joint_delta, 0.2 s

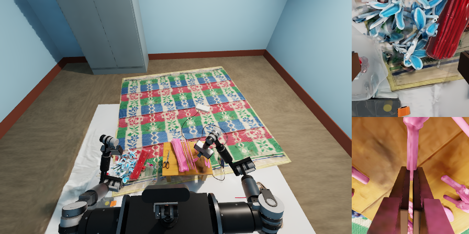R joints 152 -80 -122 -92 47 126 -90, 468 -231 299, 14 10 -99, 66 73 17, 2. L joints -121 -87 104 -110 -14 139 -20, 489 468 281, 1 0 -100, -4 -100 0, 74. Camera -81 -42 1432, 65 0 -76, -3 -100 -3

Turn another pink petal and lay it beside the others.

R524521462500554496314498
